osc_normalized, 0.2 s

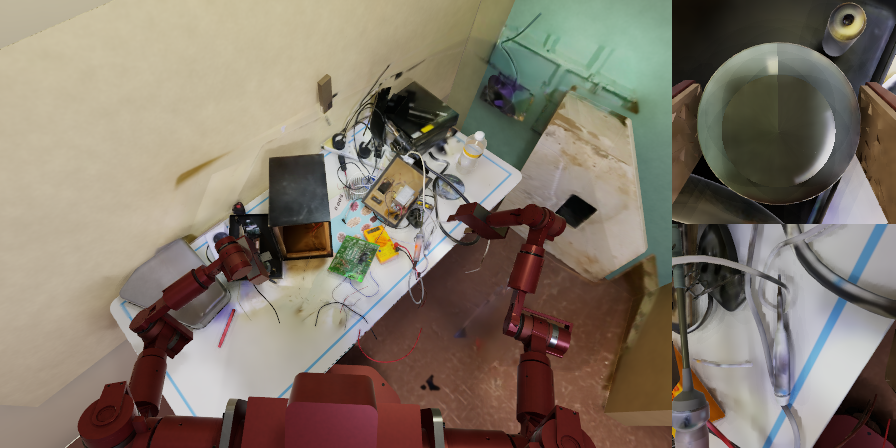R 641 -389 131, 36 37 -86, -30 -83 -48, 69. L 496 261 49, 18 -14 -97, -87 -49 -9, 49. Camera 43 -8 1198, 48 2 -88, 4 -100 0

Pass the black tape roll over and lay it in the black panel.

[-0.003, -0.002, -0.012, -0.001, 0.002, -0.003, -0.83, -0.001, 0.000, -0.004, 0.000, 0.005, -0.001, 0.87]
